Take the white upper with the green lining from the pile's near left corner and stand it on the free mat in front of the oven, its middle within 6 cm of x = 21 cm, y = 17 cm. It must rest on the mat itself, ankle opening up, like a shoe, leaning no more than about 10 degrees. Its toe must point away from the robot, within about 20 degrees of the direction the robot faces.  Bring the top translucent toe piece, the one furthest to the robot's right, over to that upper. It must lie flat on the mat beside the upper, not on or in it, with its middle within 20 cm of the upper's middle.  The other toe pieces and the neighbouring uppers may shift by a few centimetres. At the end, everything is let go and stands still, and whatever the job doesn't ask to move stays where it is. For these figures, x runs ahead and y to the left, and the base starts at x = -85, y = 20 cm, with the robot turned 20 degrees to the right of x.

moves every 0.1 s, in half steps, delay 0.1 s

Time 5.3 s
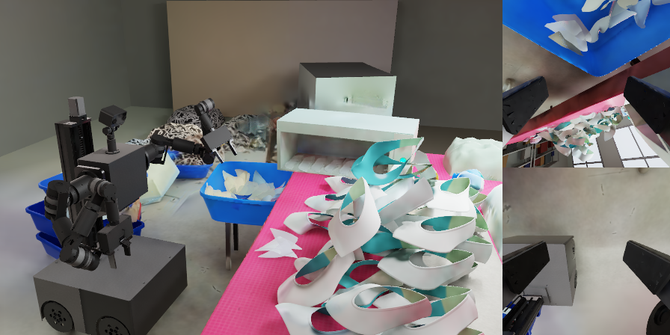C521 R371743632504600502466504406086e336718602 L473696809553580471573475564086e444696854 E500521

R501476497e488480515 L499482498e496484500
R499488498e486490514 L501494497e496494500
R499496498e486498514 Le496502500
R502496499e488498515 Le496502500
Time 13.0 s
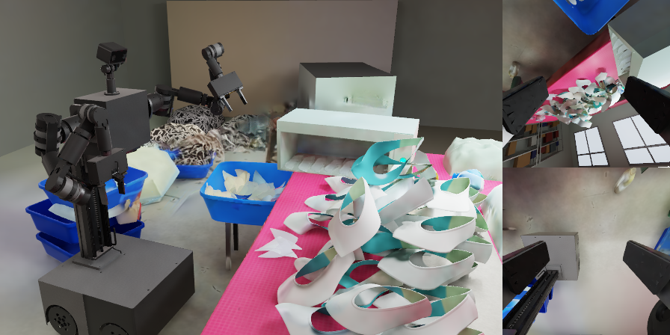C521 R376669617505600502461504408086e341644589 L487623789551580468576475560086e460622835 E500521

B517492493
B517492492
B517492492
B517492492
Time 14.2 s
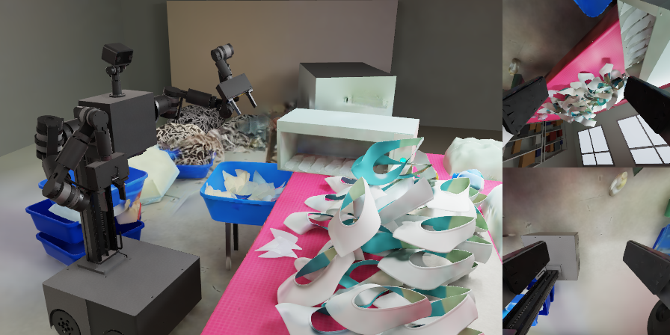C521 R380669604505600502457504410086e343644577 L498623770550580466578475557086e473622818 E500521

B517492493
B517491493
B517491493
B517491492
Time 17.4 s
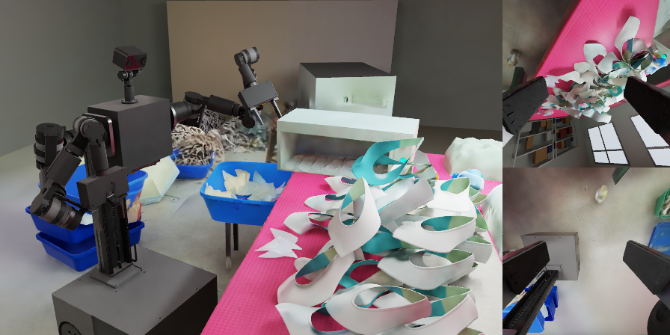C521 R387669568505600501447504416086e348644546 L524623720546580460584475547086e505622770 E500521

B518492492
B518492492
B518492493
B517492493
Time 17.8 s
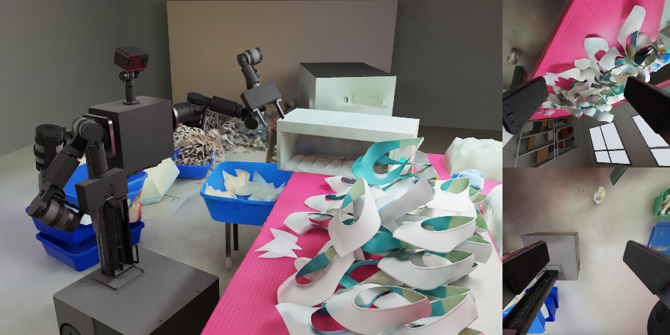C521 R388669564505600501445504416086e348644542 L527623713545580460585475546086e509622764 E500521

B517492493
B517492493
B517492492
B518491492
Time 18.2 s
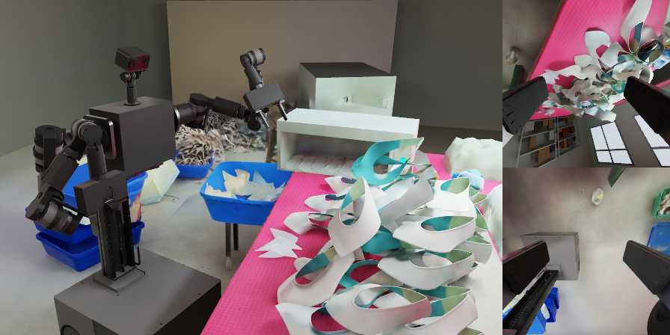C521 R388669559505600501444504417086e348644538 L530623707545580459586475545086e512622758 E500521

B518491492
B518491492
B518492493
B517492493
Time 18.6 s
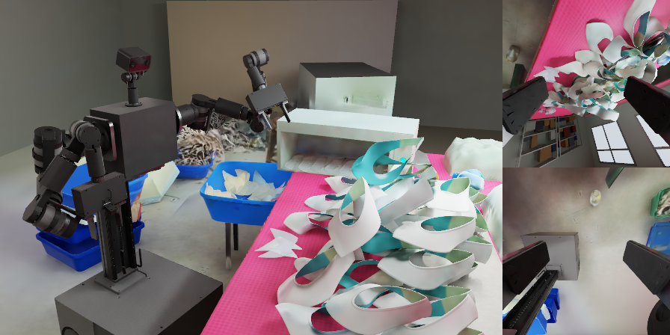C521 R389669554505600501443504418086e348644534 L533623700544580458587475543086e516622751 E500521

B517492493
B517492492
B517492492
B518492492
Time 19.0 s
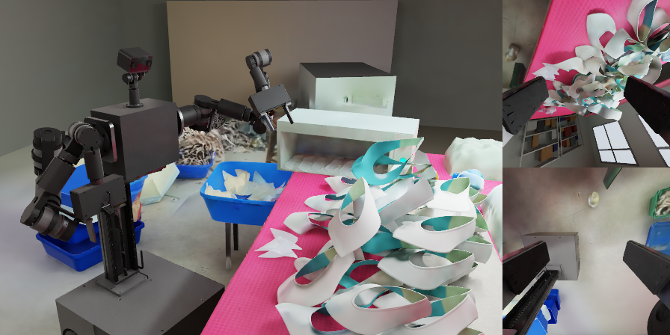C521 R389669550505600501442504419086e349644530 L535623693543580458587475542086e519622745 E500521

B518492492
B518492493
B517492493
B517492493
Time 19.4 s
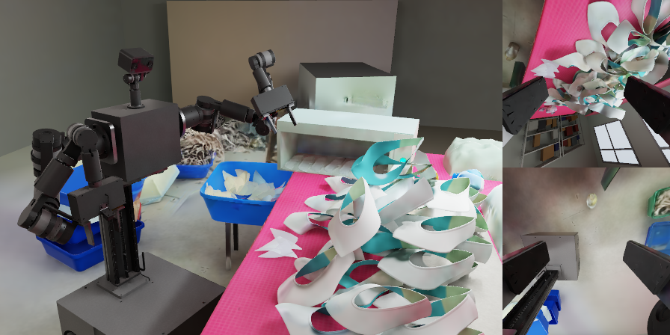C521 R389669545505600501440504420086e349644526 L538623686543580457588475541086e522622738 E500521

B517492493
B517492492
B518492492
B518492492
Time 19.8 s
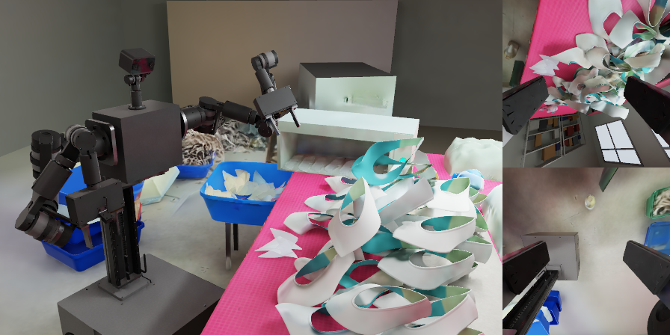C521 R390669541505600501439504421086e349644522 L540623680542580457588475540086e525622732 E500521

B518492492
B517492493
B517492493
B517492493
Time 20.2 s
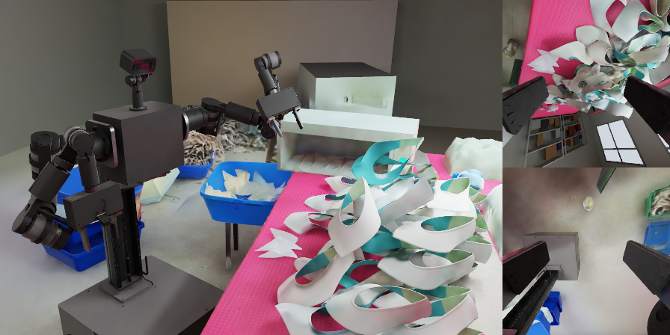C521 R390669536505600501438504422086e349644518 L542623673541580456589475538086e528622725 E500521

B517492493
B518492492
B518492492
B518492492
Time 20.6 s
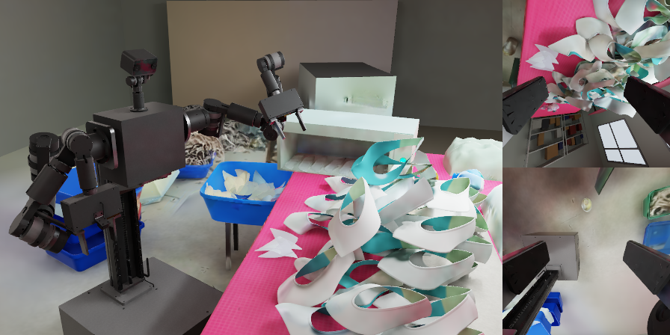C521 R390669532505600500437504422086e349644514 L544623666541580455589475537086e531622718 E500521

B518492492
B517492493
B517492493
B517492493
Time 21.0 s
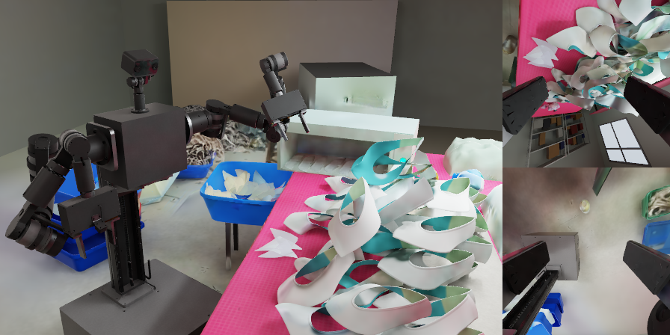C521 R390669527505600500436504423086e348644510 L546623659540580455590475536086e534622711 E500521

B517492492
B518492492
B518492493
B518492493
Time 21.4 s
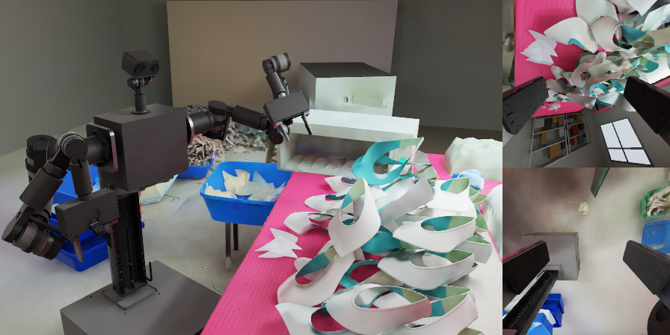C521 R390669522505600500435504424086e348644506 L548623652539580454591475534086e537622705 E500521

B517492493
B517492492
B517492492
B517492492
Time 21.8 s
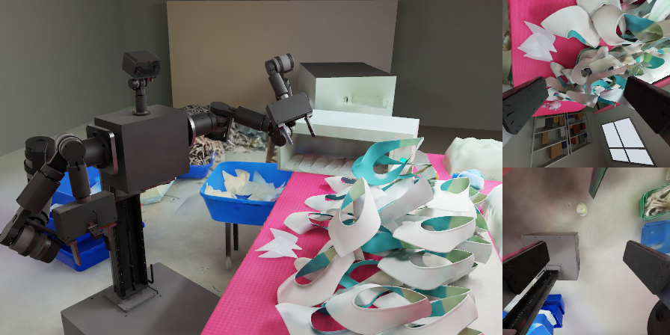C521 R390669518505600500434504425086e348644502 L550623645539580454591475533086e539622698 E500521

B518492492
B518492493
B518492493
B518492493
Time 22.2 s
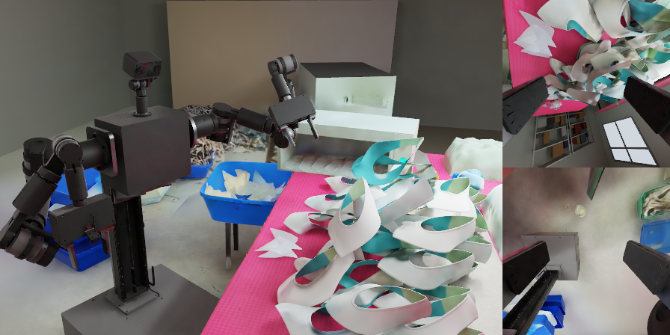C521 R390669513505600500433504426086e347644498 L552623638538580453592475532086e542622691 E500521

B513494495
B508496497
hold
hold
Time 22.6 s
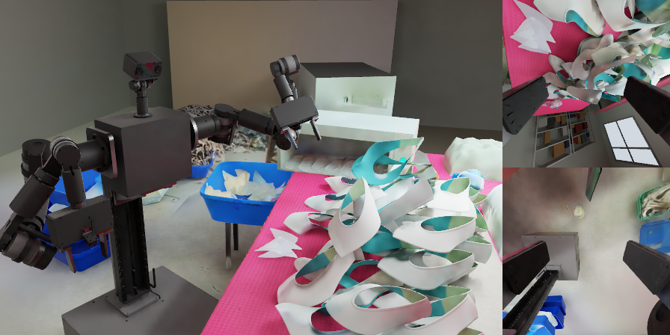C521 R390669510505600500432504427086e347644495 L553623633538580453592475531086e544622686 E500521

hold
hold
E729625
E729625
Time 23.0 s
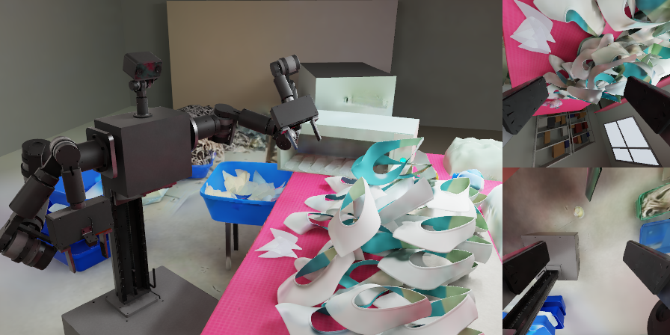C521 R390669510505600500432504427086e347644495 L553623633538580453592475531086e544622686 E506524

E682578
E612519
E539501
E506500
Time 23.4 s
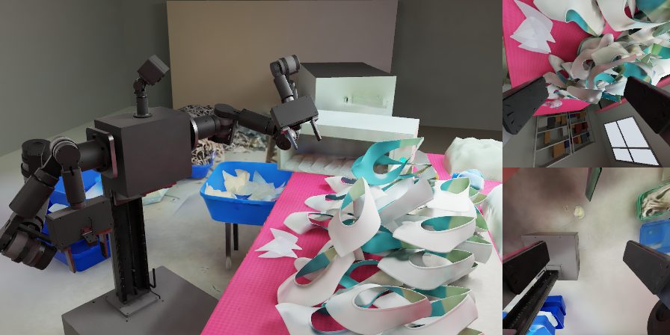C521 R390669510505600500432504427086e347644495 L553623633538580453592475531086e544622686 E545546

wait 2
Le500500500
L504502502498494504500e500502504
L510506502496488510500e502504508
L516510505495484514500e501506512
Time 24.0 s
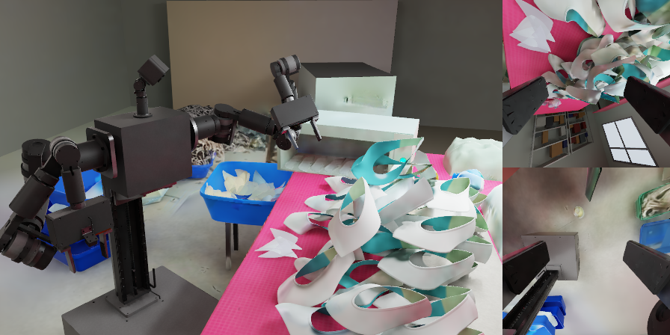C521 R390669510505600500432504427086e347644495 L554623633537580453591477534086e544622687 E546546

L522514507493478516500e503508516
L528518509493472520500e503510520
L532520511491468522500e503510522
L535524514489462524500e503512526
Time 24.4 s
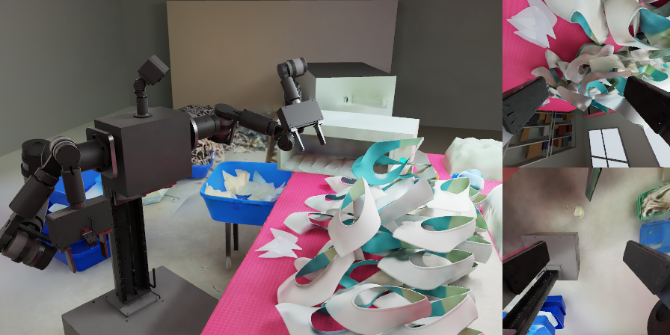C521 R390669510505600500432504427086e347644495 L559626635535582455585492551086e544624690 E546546

L539528518491458528500e503512528
L543530520489454530500e503512530
L547532524487450529500e503514534
L551536530489446530500e500514536
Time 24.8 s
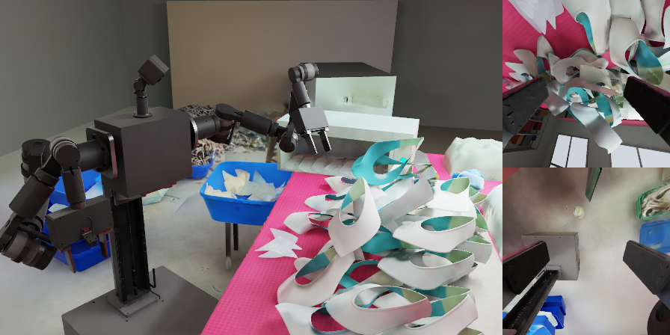C521 R390669510505600500432504427086e347644495 L568633639531586459562514577086e545627697 E546546

L553538534489442532500e500512538
L554540538487440531500e498512542
L558542543487438529500e498512542
L558544551489436530500e496510542
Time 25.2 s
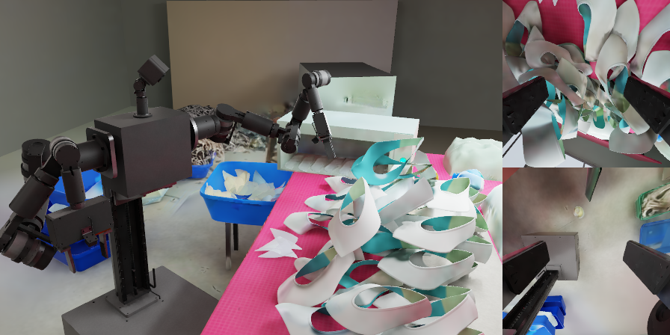C521 R390669510505600500432504427086e347644495 L580642647528589464516533593086e545630705 E546546

L558546557489432530500e496508544
L557546561487430527500e494508544
L557544567487430525500e492506544
L555544570489430524500e492502544
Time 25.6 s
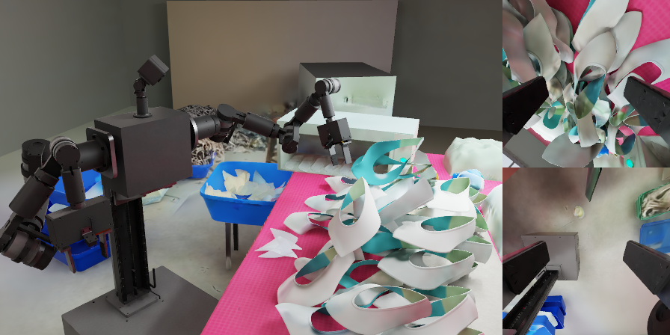C521 R390669510505600500432504427086e347644495 L593652659526591469459540582086e544632714 E546546

L553542574491430522500e492500542
L551542580491430520500e490498540
L546538584489430518500e490498540
L542536584489432516500e488496540
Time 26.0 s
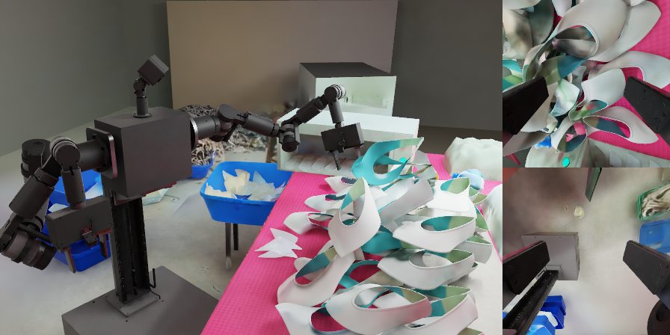C521 R390669510505600500432504427086e347644495 L604661676526593475417535543086e542632723 E546546

L540532586491434514500e488492536
L536528588491436512500e491490534
L530526585492438510500e489490532
L526524583494442508500e491490528
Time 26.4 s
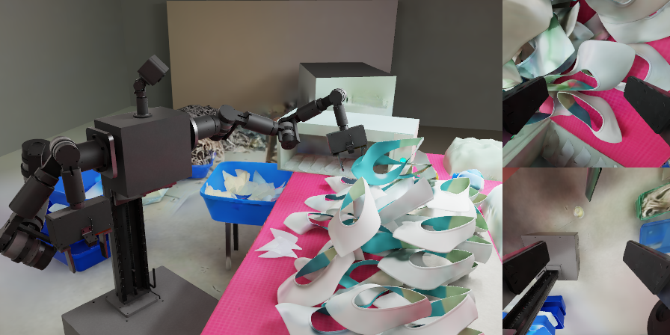C521 R390669510505600500432504427086e347644495 L612668695528594482404527493086e540631731 E546546

L525518579494446506500e491488524
L521514575494450506500e491488522
L517512569496454504500e493488520
L513508563496460502500e493490518
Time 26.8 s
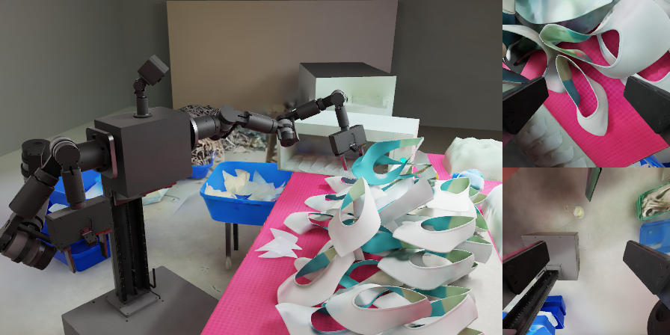C521 R390669509505600500432504427086e347644495 L617672711529595489414521454086e538629736 E546546

L512506555496466502500e493490516
L510506546498470502500e495490512
L506504536498478500500e496494510
L503500526498486500500e496498508
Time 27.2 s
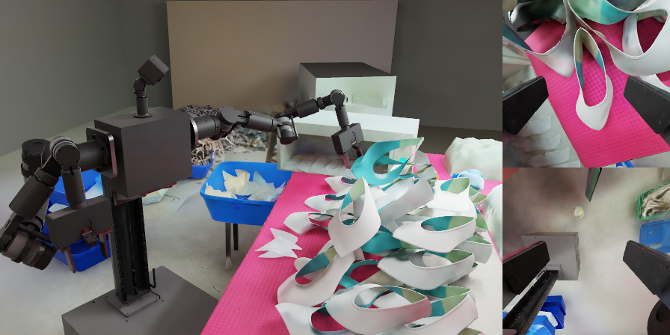C521 R390669509505600500432504427086e347644495 L619674723530595494428519433086e536627739 E546546

L501500516500492500500e498496504
L502500504e498498502
hold
hold
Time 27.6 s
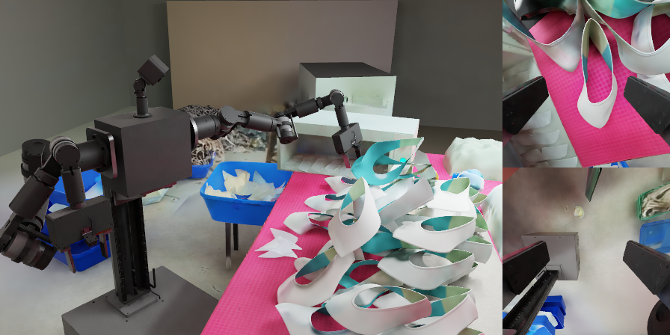C521 R390669509505600500432504427086e347644495 L620674726531595496432519429086e536627740 E546546

hold
hold
L502522506502498504492
L502544510506496508492
L503556512508496510484
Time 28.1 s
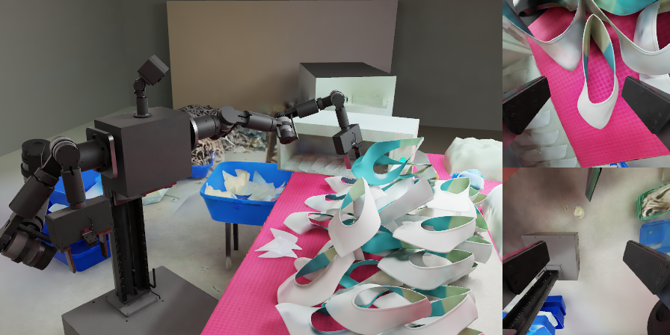C521 R390669509505600500432504427086e347644495 L620677727529596497433518428081e536627739 E546546

L505564514510494510484
L508562510508496506484
L510558506504498504484
L512556505502500502484
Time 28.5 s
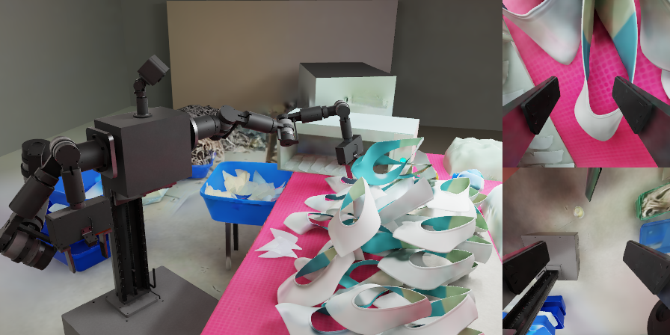C521 R390669509505600500432504427086e347644495 L621691730523597503434518427056e539628735 E546546

L512554501500500500484
L510548500500500500486
L510540500500500500492
L506520500500500500484
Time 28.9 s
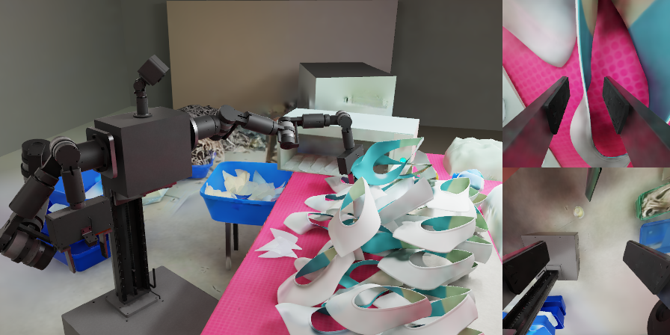C521 R390669509505600500432504427086e347644495 L623701730522597504434518427036e540630732 E546546

L500502498500500500484
L500498500500500500485
L500498502500500500487
L500500500500500500490
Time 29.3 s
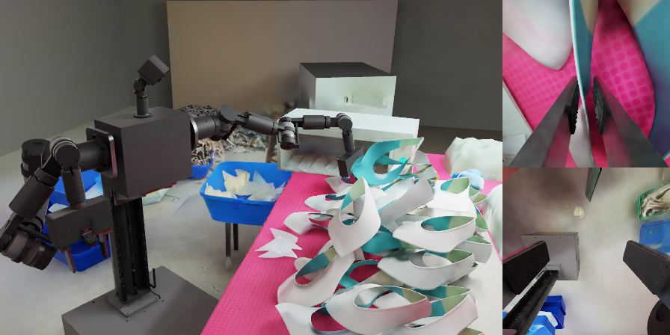C521 R390669509505600500432504427086e347644495 L624704730522597504434518427011e540630730 E546546

L500500500500500500493
hold
hold
hold
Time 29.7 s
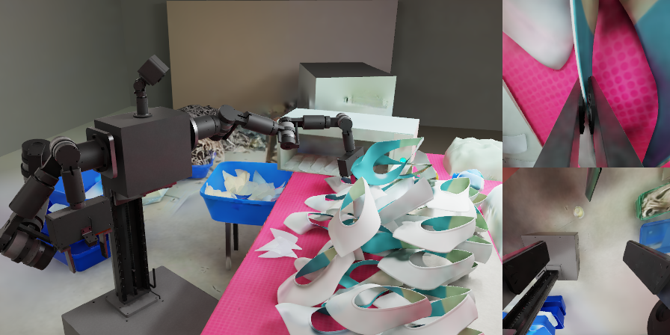C521 R390669509505600500432504427086e347644495 L624704730522597504434518427002e540630731 E546546

hold
L496480504
L492460506
L485448513
L479442517
L471436523
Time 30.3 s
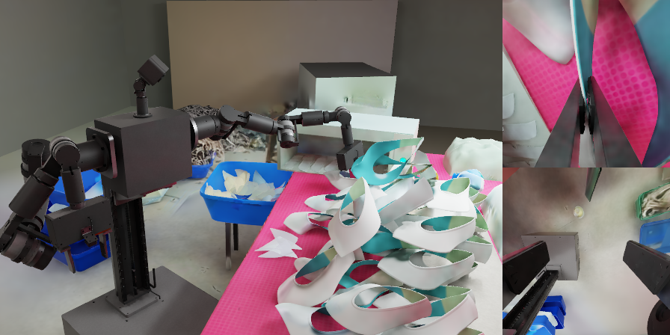C521 R390669509505600500432504427086e347644495 L622695731522597504434518427002e539629734 E546546

L467432529
L473448523
L481464515
L492482508
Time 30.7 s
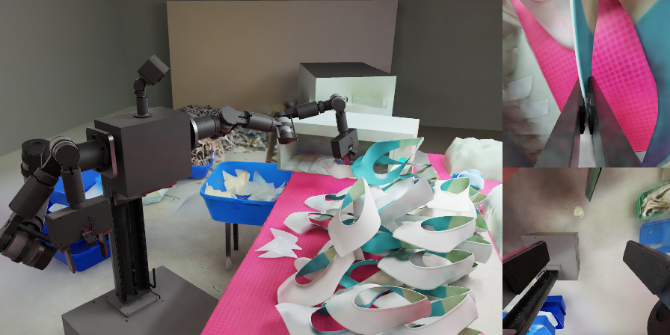C521 R390669509505600500432504427086e347644495 L616683736522597504434518427002e536627741 E546546

L498496502
hold
hold
L498496496500516500499
L494494494500532498499
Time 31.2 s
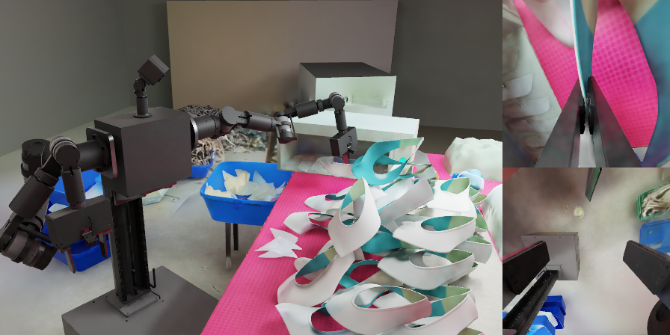C521 R390669509505600500432504427086e347644495 L615682737522597504432518429002e535626742 E546546

L490492492500548498499
L484490489502562500499
L485488485500566498499
L485488485500568498499
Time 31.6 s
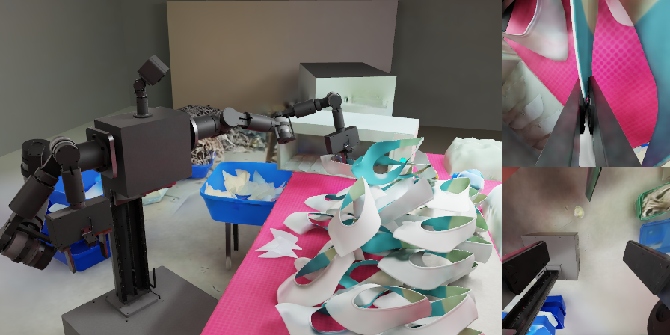C521 R390669509505600500432504427086e347644495 L613680734523597495409519463002e533627744 E546546

L483488487502568500499
L483488487500568500499
L478494491498568498499
L474498493500570498499
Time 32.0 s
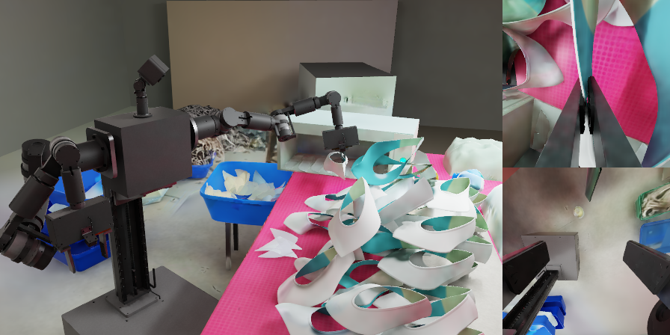C521 R390669509505600500432504427086e347644495 L609678731518597484403520516002e533625745 E546546

L468506499500570500499
L464512504500568500499
L460516508500568500499
L458518508500568502499
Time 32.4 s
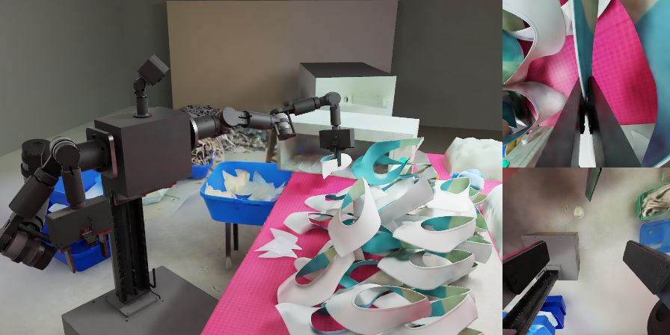C521 R390669509505600500432504427086e347644495 L602680731507597477427521565002e533623746 E546546

L458518508500568502499
L458516508500570500499
L457528514500566500499
L459540520500560502499
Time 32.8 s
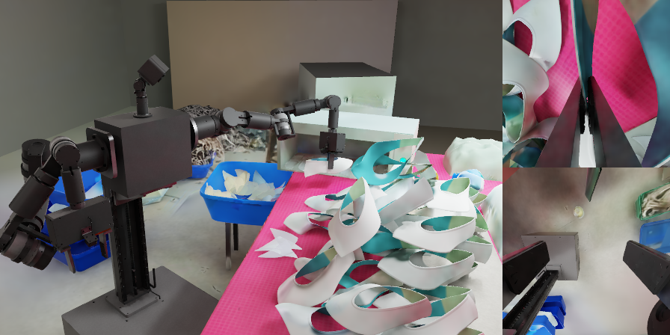C521 R390669509505600500432504427086e347644495 L593684733494597477471521594002e533624746 E546546

L465558531500548502499
L468572539500536500499
L479558527502522500499
L489542516502510502499
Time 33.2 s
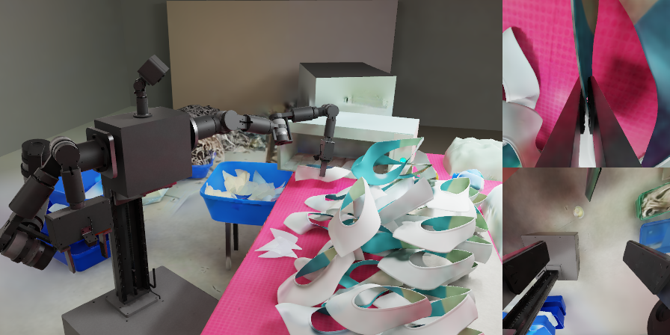C521 R390669509505600500432504427086e347644495 L585697739486597480504521598002e531630747 E546546

L496532506
L498526500
L500514500500500500533
L500504502500500500533
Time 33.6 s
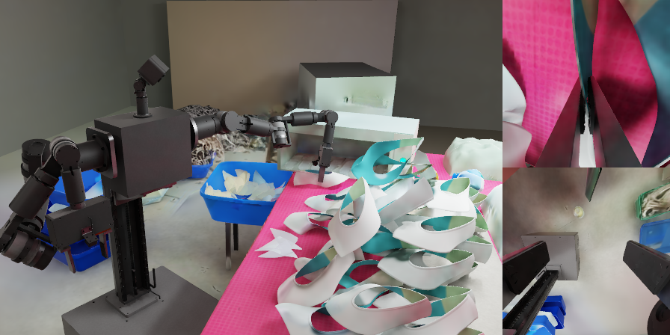C521 R390669509505600500432504427086e347644495 L585703741485597481507520598002e530633747 E546546

L500500500500500500513
hold
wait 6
L498472506500500496500
L497448512
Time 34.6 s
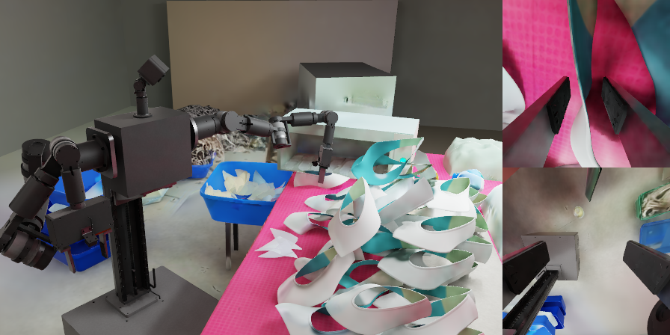C521 R390669509505600500432504427086e347644495 L585702741485597481508521598034e530633747 E546546

L493430514500498494500
L492416510500496492500
L477438473
L465458436502496498500
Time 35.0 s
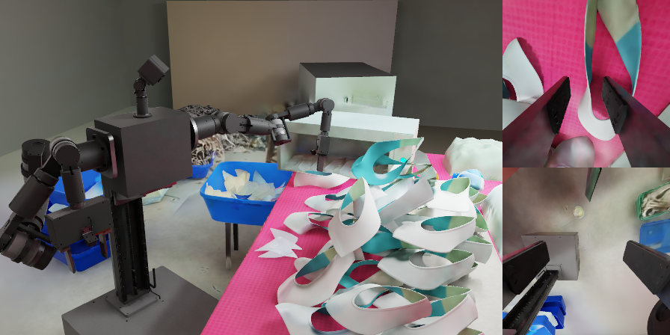C521 R390669509505600500432504427086e347644495 L583687741490598481507520598034e527632750 E546546

L454476412504494498500
L450484396504496500500
L451486390502498500500
L451486388504496500500
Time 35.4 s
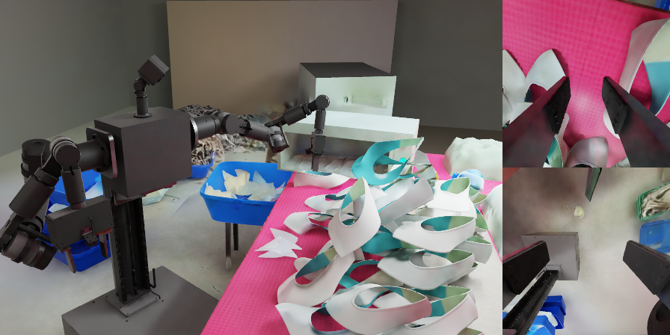C521 R390669509505600500432504427086e347644495 L575682725492598483502517599034e525640750 E546546

L453488386504496500500
L457490382504496500500
L461494378504494500500
L465496374504494500500
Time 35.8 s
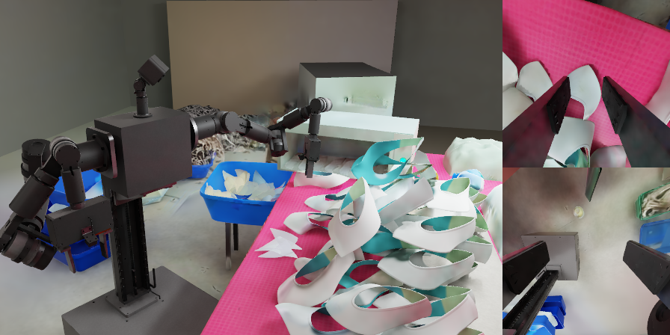C521 R390669509505600500432504427086e347644495 L564680696492599487496513599034e530642743 E546546

L464496372504496500500
L464496372504496498500
L457500376504494498500
L449502380502494500500
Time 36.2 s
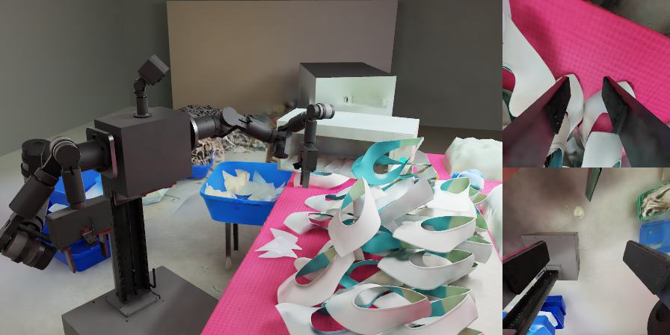C521 R390669509505600500432504427086e347644495 L555680669492599490490509599034e539640727 E546546

L441504383502496500511
L433506385504496500511
L431508387504496500510
L429510389504496500507
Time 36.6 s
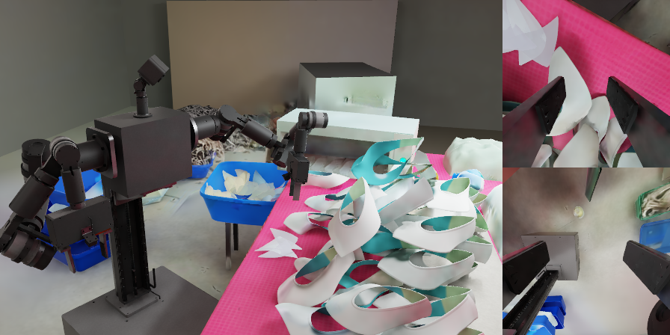C521 R390669509505600500432504427086e347644495 L542682643493599492485506599048e542643703 E546546

L429514389504496500508
L433516387504496500507
L439522389502496500500
L443528393502496500500
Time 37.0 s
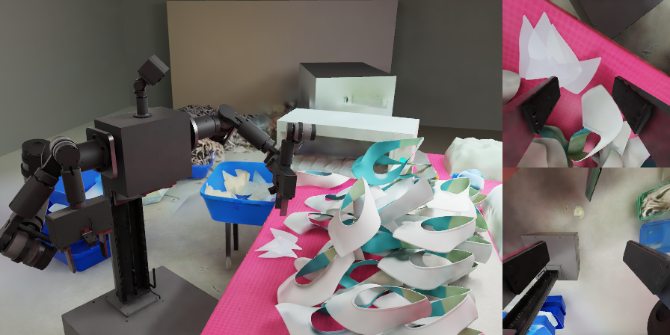C521 R390669509505600500432504427086e347644495 L527686619492600496480503598058e538644679 E546546

L447534396504496500500
L449538396502496500500
L456542406502496500500
L460544416
